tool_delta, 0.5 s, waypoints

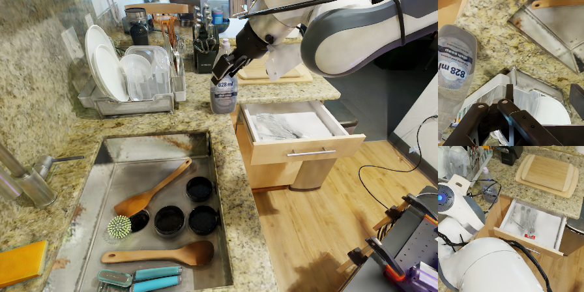R 16 255 544, -47 81 36, -64 -3 -77, 65. Camera 504, 1 68 73, 100 -2 0

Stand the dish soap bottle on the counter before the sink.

R394356472532488535505
